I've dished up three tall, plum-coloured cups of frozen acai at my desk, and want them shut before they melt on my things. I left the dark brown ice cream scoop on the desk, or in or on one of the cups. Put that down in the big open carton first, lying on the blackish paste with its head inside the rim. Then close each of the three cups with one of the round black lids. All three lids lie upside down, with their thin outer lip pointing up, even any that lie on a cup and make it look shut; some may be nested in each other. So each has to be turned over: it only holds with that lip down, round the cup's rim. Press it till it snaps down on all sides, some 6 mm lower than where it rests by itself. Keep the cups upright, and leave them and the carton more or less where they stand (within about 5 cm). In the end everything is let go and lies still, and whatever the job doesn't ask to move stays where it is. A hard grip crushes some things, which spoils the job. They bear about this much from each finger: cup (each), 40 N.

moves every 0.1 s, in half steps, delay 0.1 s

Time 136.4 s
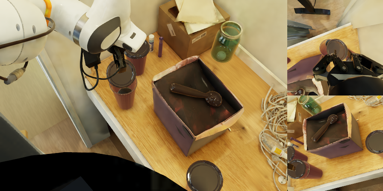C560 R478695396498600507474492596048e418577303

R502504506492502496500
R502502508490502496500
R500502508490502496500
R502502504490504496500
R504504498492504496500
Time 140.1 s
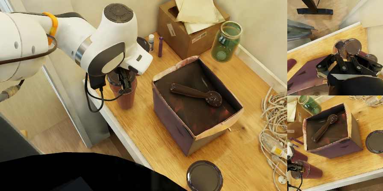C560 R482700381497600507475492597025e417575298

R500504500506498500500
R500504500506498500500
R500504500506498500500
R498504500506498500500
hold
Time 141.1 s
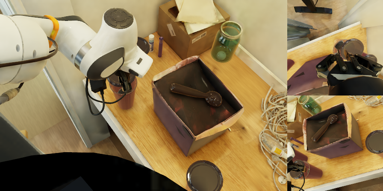C560 R482701381497599510474490596025e417575298

R498496498
R500496498
R500496498
R498496498
hold
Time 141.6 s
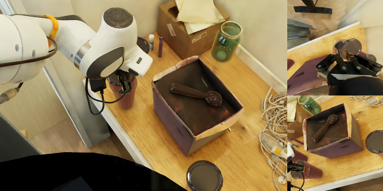C560 R482701381498599510474489596025e417575298

hold
hold
hold
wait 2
R500500500500502502475
R500500500500502502475
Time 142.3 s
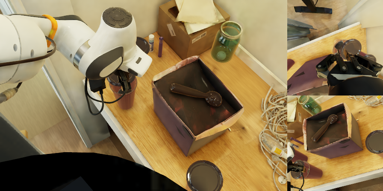C560 R482700381498599510474489596023e416574298

R500500500500500500479
R500500500500500500488
R500500500498500500488
R500500500498500500488
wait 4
R502488500
R502474500
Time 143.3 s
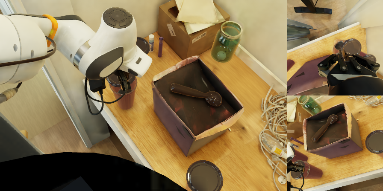C560 R482700381497599510475489596012e416574297

R506470494
R507470488
R509480478498500500490
R511490473
R509498472498500500490
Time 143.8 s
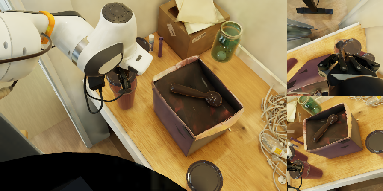C560 R483696379498600509475491596012e414573296

R507502478
R505504478
R505502476498496498490
R505502474
R507502472
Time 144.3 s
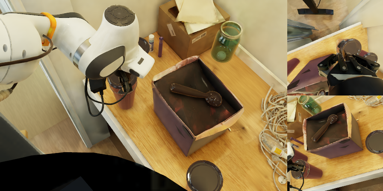C560 R484697376497600508476491597012e414573296

R507502474498496498490
R505500480
R505500484
R503500488
R503500488
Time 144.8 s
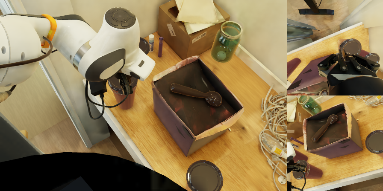C560 R484697374497600508476492597012e413572295

R503500488
R504500490
R504498494
hold
hold
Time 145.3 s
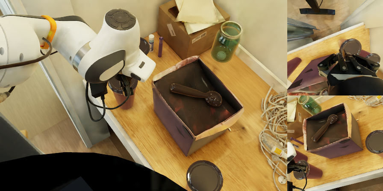C560 R484697372498600507475493596012e413572295

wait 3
R500506502
R500512502
R500516502
R502520504
R504516506
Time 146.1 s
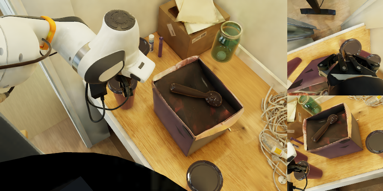C560 R484697372498600506474493596011e413572294

R506514508
R506512510
R507512512
R507510512
R506510510
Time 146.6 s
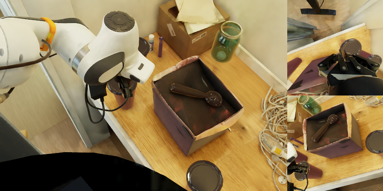C560 R484698371498600506474493596011e413572295

R504508508
R502506506
R502504504
R502502504
hold
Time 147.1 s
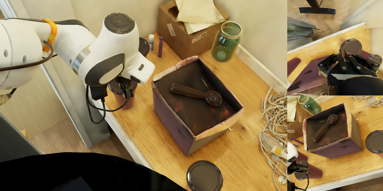C560 R484699372498600507474493596011e414573295

hold
hold
hold
hold
hold
hold
